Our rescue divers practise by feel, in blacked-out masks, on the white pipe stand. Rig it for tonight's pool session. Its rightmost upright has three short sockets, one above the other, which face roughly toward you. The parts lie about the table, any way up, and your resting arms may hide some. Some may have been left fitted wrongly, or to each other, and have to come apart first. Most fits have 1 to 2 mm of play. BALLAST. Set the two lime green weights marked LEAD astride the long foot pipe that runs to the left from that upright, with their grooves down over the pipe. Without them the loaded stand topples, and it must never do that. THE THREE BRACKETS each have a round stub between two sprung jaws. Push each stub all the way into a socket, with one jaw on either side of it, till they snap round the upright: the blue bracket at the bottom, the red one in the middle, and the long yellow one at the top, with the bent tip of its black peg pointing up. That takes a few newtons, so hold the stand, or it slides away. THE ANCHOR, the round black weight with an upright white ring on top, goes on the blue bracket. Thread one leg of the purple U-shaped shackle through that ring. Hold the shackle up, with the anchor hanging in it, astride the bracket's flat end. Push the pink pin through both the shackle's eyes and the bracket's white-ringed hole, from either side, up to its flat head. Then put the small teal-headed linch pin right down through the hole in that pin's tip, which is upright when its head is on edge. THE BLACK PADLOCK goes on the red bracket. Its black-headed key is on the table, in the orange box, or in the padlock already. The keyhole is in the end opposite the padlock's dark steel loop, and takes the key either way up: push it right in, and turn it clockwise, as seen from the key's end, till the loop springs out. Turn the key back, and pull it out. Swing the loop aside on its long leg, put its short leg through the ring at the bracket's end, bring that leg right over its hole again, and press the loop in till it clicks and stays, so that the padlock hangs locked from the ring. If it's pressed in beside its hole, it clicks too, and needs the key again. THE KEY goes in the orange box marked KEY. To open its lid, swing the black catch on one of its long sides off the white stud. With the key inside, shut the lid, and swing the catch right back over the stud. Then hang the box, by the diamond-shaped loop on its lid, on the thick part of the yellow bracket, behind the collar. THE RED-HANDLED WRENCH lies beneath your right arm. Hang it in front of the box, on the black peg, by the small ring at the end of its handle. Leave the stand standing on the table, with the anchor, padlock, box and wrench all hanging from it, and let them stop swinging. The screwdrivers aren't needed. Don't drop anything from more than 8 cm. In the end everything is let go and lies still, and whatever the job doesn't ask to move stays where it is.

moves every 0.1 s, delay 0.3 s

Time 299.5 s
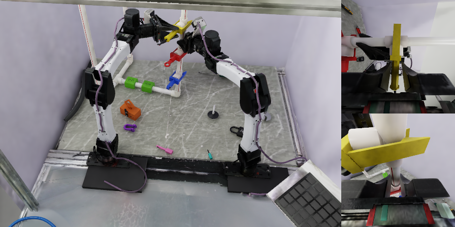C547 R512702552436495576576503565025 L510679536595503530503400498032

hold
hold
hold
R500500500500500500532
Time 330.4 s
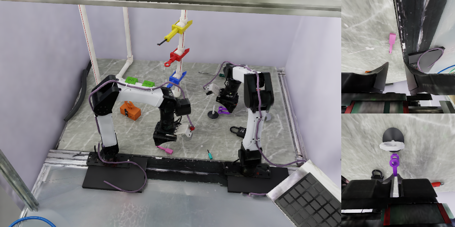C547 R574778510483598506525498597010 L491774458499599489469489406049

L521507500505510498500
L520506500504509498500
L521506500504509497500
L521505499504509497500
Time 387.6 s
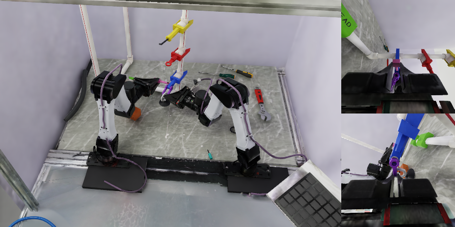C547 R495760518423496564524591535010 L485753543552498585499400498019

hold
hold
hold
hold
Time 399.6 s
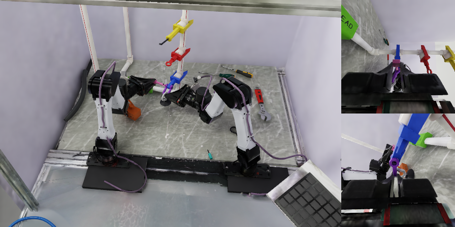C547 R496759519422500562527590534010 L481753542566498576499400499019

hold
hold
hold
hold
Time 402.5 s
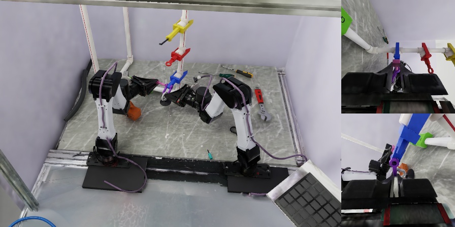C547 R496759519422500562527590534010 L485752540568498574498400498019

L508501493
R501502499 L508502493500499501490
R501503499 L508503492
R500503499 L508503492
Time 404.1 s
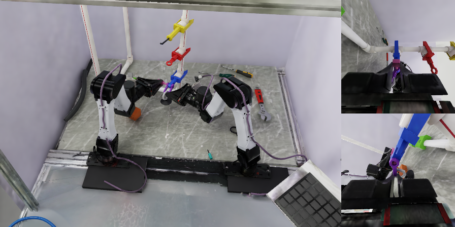C547 R497758520423499564527590534010 L490752539563497578499400498019

R498502496 L517502484501508501490
R498502496 L517502484501508501490
R498502497 L517502484501508501490
R498502497 L517502484501508501490
R498502497 L517502484501508501490
R498502497 L516502484501508501490
R498502497 L517502484501508501490
R498502497 L516502484501508501490
R498502497 L516502484501508501490
R498501497 L516501484501508501490
R498501498 L516501484501508501490
R498501498 L515501485501507501490
R498501498 L515501485501508501490
R498501498 L515501485501508501490
R498500498 L515501485501508501490
R498500498 L515501485501508501490
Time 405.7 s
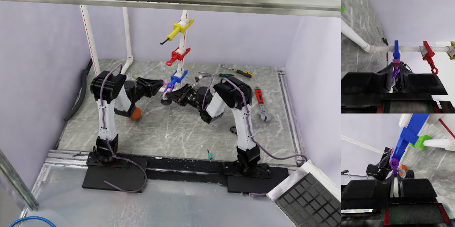C547 R497758520423500564527590534010 L491752538563498578499400498019

R498500498 L515501485501508501490
R498500498 L515501485501508501490
R498500498 L515500485501508501490
R498500498 L514501485501508501490
R498500499 L514500486501508501490
R498500499 L514501485501508501490
R498500499 L515500485501508501490
R498500499 L514501486501508501490
R498500499 L514500485501508501490
R498500499 L514501485501508501490
R498500499 L515500485500503499490
R498500499 L516500485499499497490
R498500499 L516500486
R498500499 L515499486
R498499499 L516498486501506499490
R498499499 L516498486501507500490
L516498486501508500490
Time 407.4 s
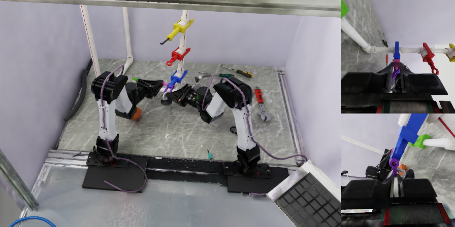C547 R497759520423500564528590534010 L490753538557498582497400499019

R498499499 L516498486501508500490
R498499499 L516498485501508500490
R498500499 L515498485501508500490
R498499499 L515498485501508500490
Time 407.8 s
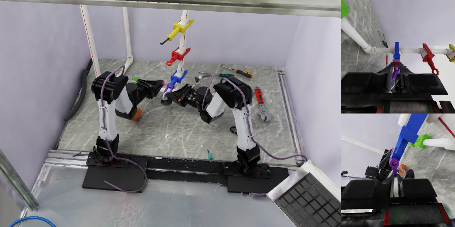C547 R497759520423500564528590534010 L491753538556498583497400499019

R498499499 L515498485501508500490
L516498485501509500490
L515498485501509500490
R498499499 L516498485501509500490
R498499499 L500500500500500500490
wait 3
L504500496
L507500494
L509500492
L511500491
L512500490
L514500488
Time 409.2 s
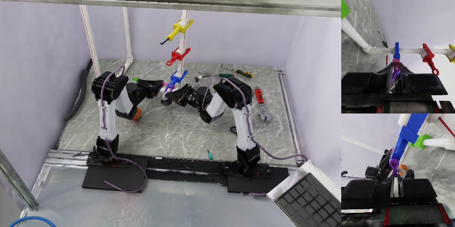C547 R497759520423500564528590533010 L490753539555498584497400499019

L516500486500504500490
L517499485500505500490
L517500485500506500490
L517500486500507500490
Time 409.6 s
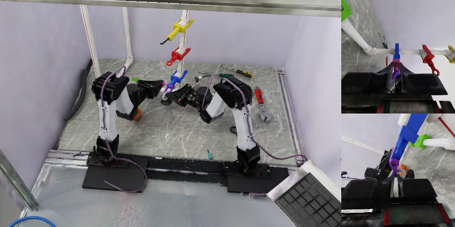C547 R497759520423500564528590533010 L490753539551498586497400499019

L517500485500508500490
L517500485500509500490
L517499485500509500490
L517500485500509500490
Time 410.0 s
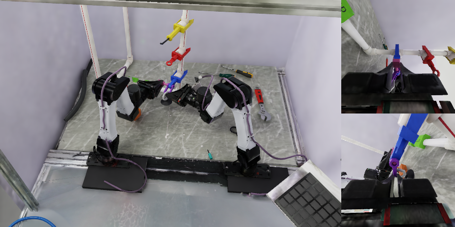C547 R497759520423500564528590533010 L490753539549498587497400499019

L517500485500509500490
L517500485500509500490
L517499485500509500490
L517500485500509500490
L517500485500509500490
L517500485500509500490
L517500485500509500490
L500500500500500500490
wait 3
L505500496
L508500494
L510500492500500500490
L512500490
L513500489
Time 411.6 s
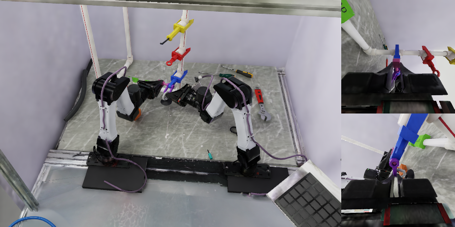C547 R497759520423500564528590533010 L490753539548498588497400499019

L515500488500502500490
L518499486501504500490
L519500485501505500490
L519499485501506501490
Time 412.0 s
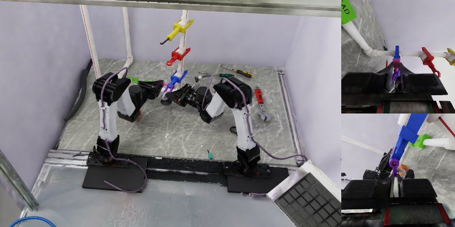C547 R497759520423500564528590533010 L490753539543498590497400499019

L519499485501508501490
L519499485501509501490
L519499485501510501490
L519499485501510501490
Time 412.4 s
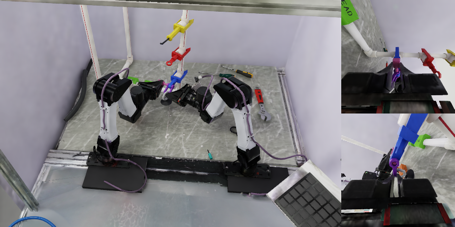C547 R497759520423500564528590533010 L490753539539498592497400499019

L519499485501510501490
L519499485501510501490
L519499485501510501490
L519500485501511501490
L519499485501511501490
L519499485501511501490
L519499485501511501490
L519499485501511501490
L500500500500500500490
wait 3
L497500501
L493500503
L489500505
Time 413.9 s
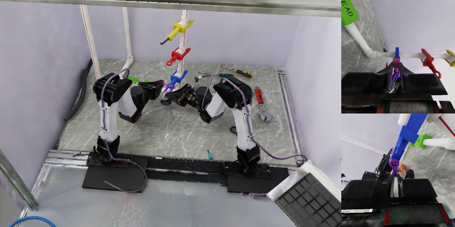C547 R497759520423500564528590533010 L490753539538498592497400499019

L486500507
L485500507
L482501508
R503500500 L483501508
R503500500 L481501510500497501490
R504500501 L478501511500495501490
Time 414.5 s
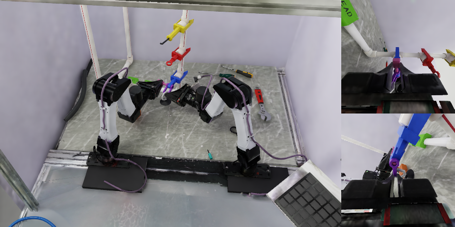C547 R496759520422501563528590533010 L489753539542498591497400499019

R504500501 L476501512500494501490
R504500501 L474501513500495501490
R504500501 L472501513500496500490
R504500502 L472501513500496500490
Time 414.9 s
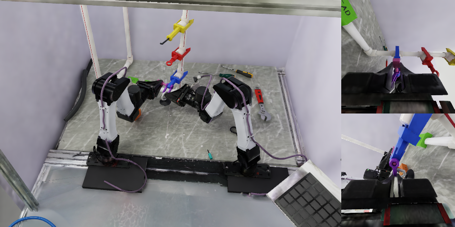C547 R495758519422500563527590534010 L489753539546498589497400499019

R504501502 L473501513500493500490
R505501503 L474501514500491500490
R505501504 L474502515500489500490
R505501504 L474502515500489500490
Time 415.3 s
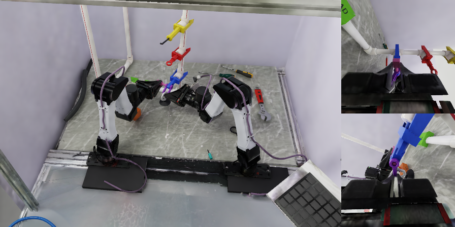C547 R495758519421500561527590534010 L489752538552497585497400499019

R504502504 L474502515500489501490
R504502504 L477503514500490501490
R502502504 L488502507500493500490
R502502505 L498503501
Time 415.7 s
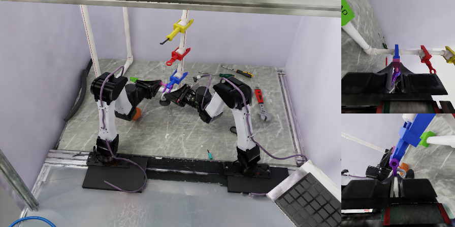C547 R495758518421499561526590535010 L485752540549497587496400498019

R502501506500503500492 L505504497
R502501506500503500492 L507506495498503501490
R502501506500503500492 L508507495498504501490
R502501506500503500492 L506507496498503501490
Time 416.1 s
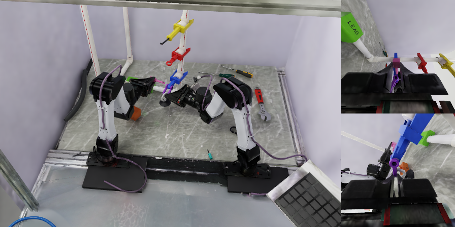C547 R495758518420500560526590535010 L480751543540495591496400496019

R502501506500503500492 L505507496498503501490
R502500506 L504506497498503501490
R502500505 L503505498498502501490
R502500505 L502504498
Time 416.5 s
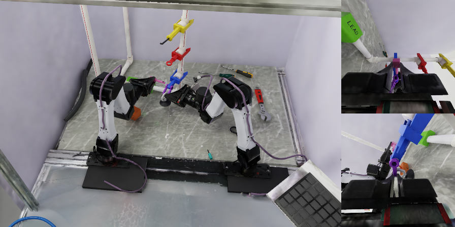C547 R495758518420500560526590535010 L480751543541495591496400497019

R501500505 L502504499
R501500504 L501503499
R501499503 L501503500
R500498502 L500503500
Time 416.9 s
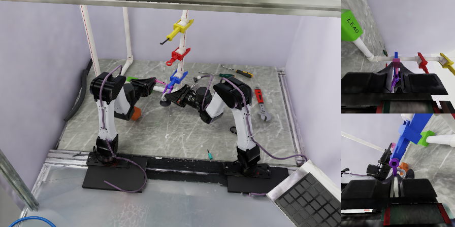C547 R496759518421500561526590535010 L481752542542496591496400497019

R500497501
R500497501
R500497501
R499497501
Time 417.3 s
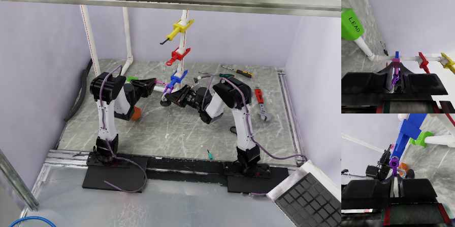C547 R496759519421500562527590534010 L481753542542497591497400498019

R499497500
R499497500
hold
hold
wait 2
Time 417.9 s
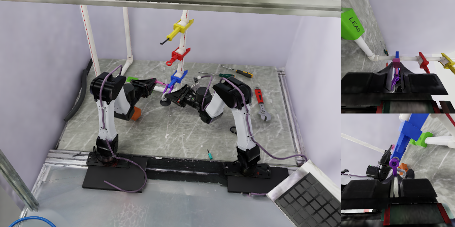C547 R496759519421500562527590534010 L481753542542497591497400499019

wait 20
R501500501502499500491 L501499500500501501490
R501501502504497499491 L502499501
R502502502506496499491 L503499501501501502490
R502504502508495499491 L504499501501501502490
R502507501508494498491 L504498501
R502511501508494498491 L503498502
R501512499505495498491 L502498502
R500511498503496499491 L502498502
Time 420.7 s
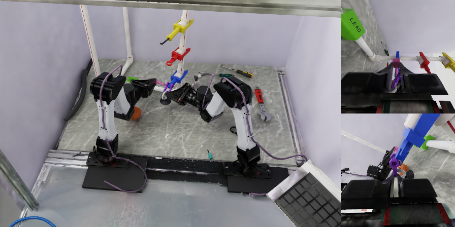C547 R496757520420496560526587541010 L481753542543498590498400498019

R499509497502497499491 L502498502
R499509497 L502497502
R499509498 L502497502
R500510499 L501496502
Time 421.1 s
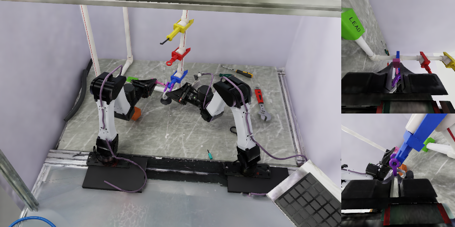C547 R497758521418495557526585545010 L481753542543498590499400498019

R500510499 L501495502
R500507500 L501495502
R500502500 L501496501
L500497500
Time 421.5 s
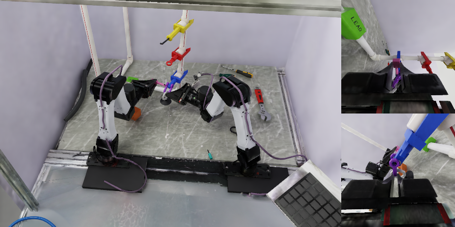C547 R497760520417495556526585546010 L482754542543499590499400499019

R501498500
hold
hold
hold
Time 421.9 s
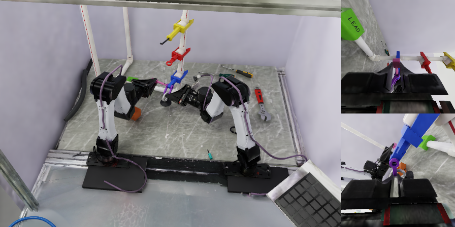C547 R496760520417495555526585546010 L482753543543498590499400498019

hold
hold
hold
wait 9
L501500500500501500490
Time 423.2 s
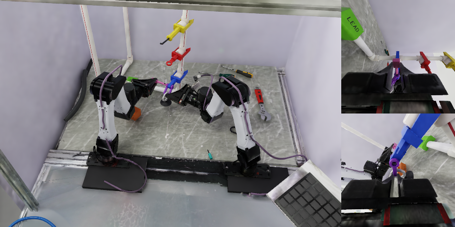C547 R497760520417495555526585546010 L482753542543498590499400498019

L503500499
L504500498
L505499498500502500490
L504499499
L502499500
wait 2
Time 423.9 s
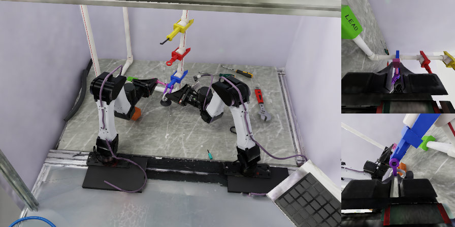C547 R497760520417495555526585546010 L483752542545497589499400498019

hold
L502500500
L503499500
L504499499
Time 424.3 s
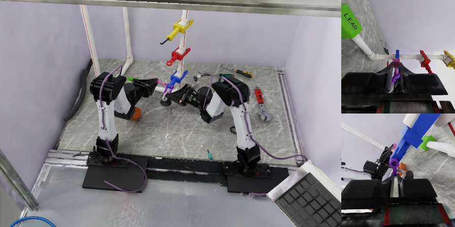C547 R497760520417495555526585546010 L483753542545498589499400498019

L504499499
L503499500
L500498501
L499499501
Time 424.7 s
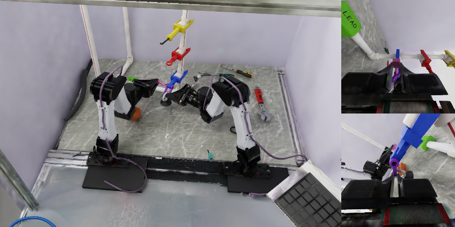C547 R497760520417495556526585546010 L484753541546498589499400498019

L499499502
L499498502
L499499502
L499499501
L499499501
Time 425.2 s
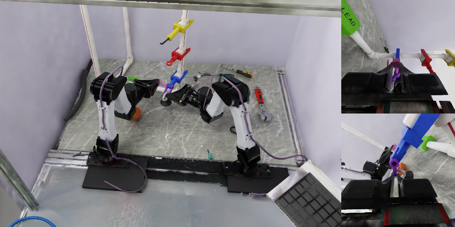C547 R497760520417495555526585546010 L485753541547498588499400498019

L499499501
hold
hold
hold
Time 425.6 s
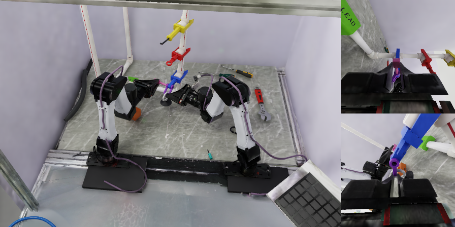C547 R497760520417495556526585546010 L485753541546498589499400498019

hold
L501499500
L502499499
L503499498
L505499497
L504499497
L503499498
L501499498
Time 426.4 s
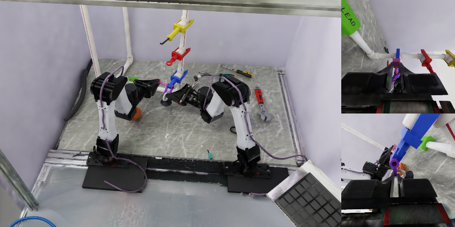C547 R497760520417495556526585546010 L485753541545498589499400498019

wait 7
L502499498
L504499497
L506499496
L506500495
L504500497
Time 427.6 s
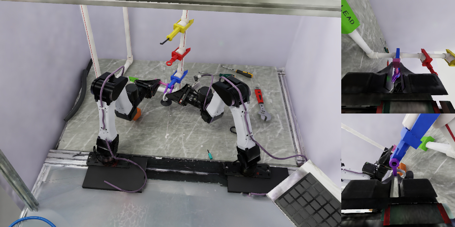C547 R497760521417495556526585546010 L486753540546498589499400498019

L501500498
hold
hold
hold
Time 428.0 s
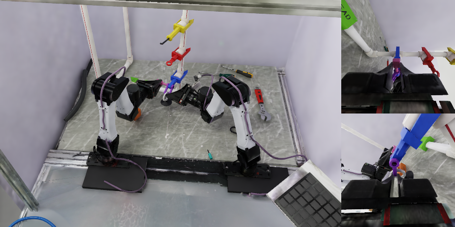C547 R497760521417495556526585546010 L488753539546498589500400498019

L501500498
L503500497
L504500496
L505500496
L503500496
L501500497
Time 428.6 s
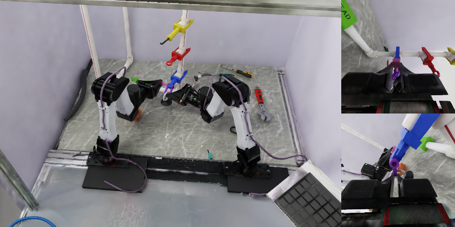C547 R497760521417495556526585546010 L489753539545498589500400498019

L500500498
L500501498
L501501498
L501501498
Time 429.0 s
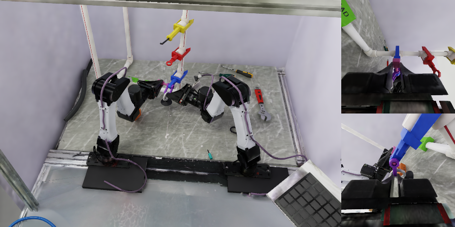C547 R497760521417495556526585546010 L490752539545498589500400498019

L501501498
L500501498
hold
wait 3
L502500498
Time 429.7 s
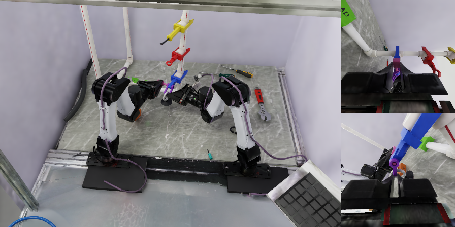C547 R497760521417495556526585546010 L490752539545498589500400497019

L504500498
L505501497
L506501496
L506500496
L506500497
L505501497
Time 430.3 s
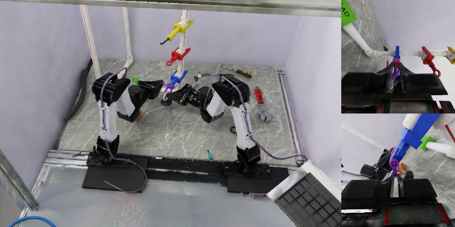C547 R497760521417495556526585546010 L490752538544497590500400497019

L505501497
L505500498
L504500498
L504500498
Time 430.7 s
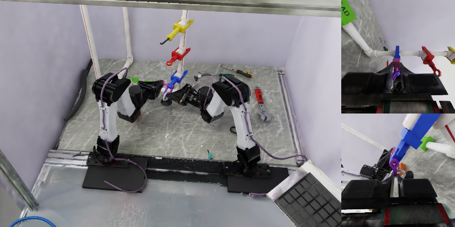C547 R497760521417495556526585546010 L490752538543497590500400497019

L504501498
L504501498
L504500498
L504500498
L503501498
L503501498
L503500498
L503500498
L503500499
L503501499
L503500499
L503500499
L502500499
L502500499
L502500499
L502500499
L502500499
L502500499
L502500499
hold
hold
L503500499
L504500498
L506500497
L507500496
L506500497
L504500498
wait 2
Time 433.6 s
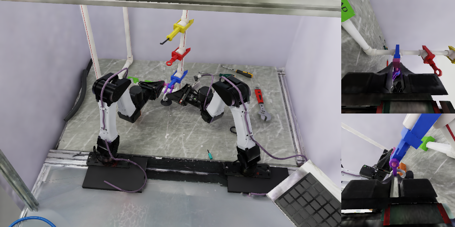C547 R497760520417495555526585546010 L492753537545498589499400498019

hold
L501500500
L502500499
L503500499
L503500499
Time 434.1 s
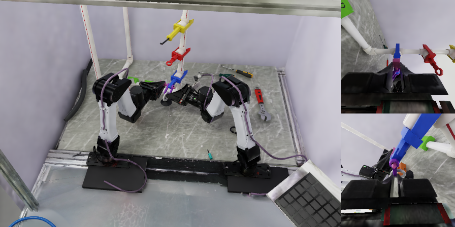C547 R497760520417495555526585546010 L493753537545498589499400498019

hold
hold
hold
L498500501
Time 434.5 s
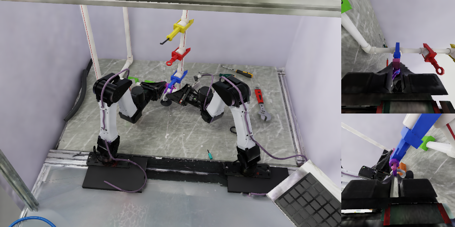C547 R497760520417495555526585546010 L494753536545498589499400498019

L498500501
L498500501
L498500501
L498500501
L498500501
L498500502
L498500502
L498500502
L498500501
R501502502506501497492 L498500502
R502504504512501493492 L498500502
R503506505518501490492 L498500502
R503507506522501488492 L497500502
R504507507524500487492 L497500502
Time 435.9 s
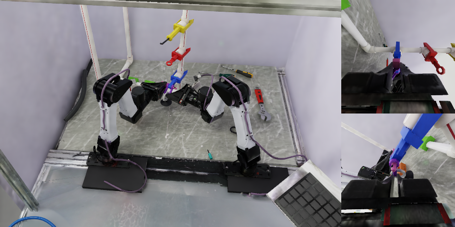C547 R497760520417495555527583548010 L495753535546498589499400498019

R504507507526500486492 L497501502
R504507507527499486492 L498501502
R503506506527498486492 L498501502
R503506507527498486492 L498501502
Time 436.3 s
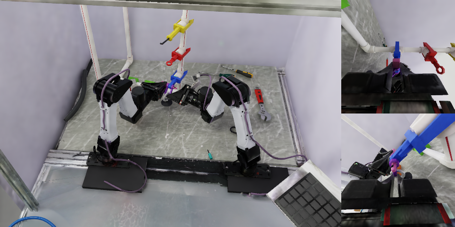C547 R498762522417494556537570561010 L495752535546497589499400498019

R503505508527498486492 L498501502
R504505508527497486492 L498501502
R504504508528497486492 L498501502
R504503509528497485492 L498501501
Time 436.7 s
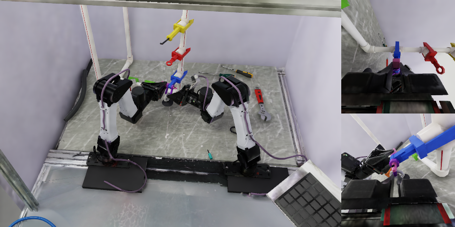C547 R499763524417493556545550574010 L495752535546497589499400498019

R504503509528497485492 L498501501
R504502509527497485492 L498501501
R504503509527497486492 L498501501
R502503507520497489492 L499502501
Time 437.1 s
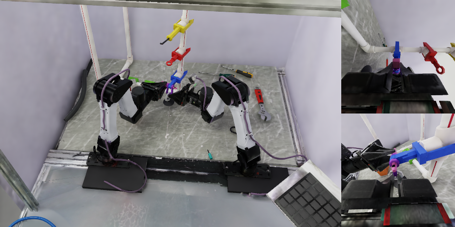C547 R501764526416492554550526582010 L495752535546497589499400497019

R501503504514497493492 L499502501
R500503502509497496492 L499502501
R499503501506497498492 L499502501
R499502501504497498492 L500502500
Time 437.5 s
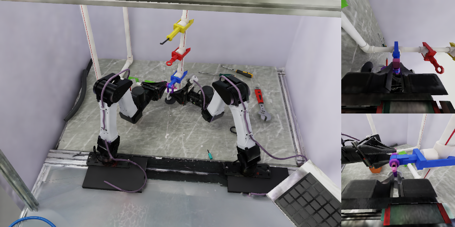C547 R502764528415491552552505585010 L495752535546497589499400497019

R499502500504496499492 L500502500
R499502500503497499491 L499502501
R499502499502497499491 L499502501
hold
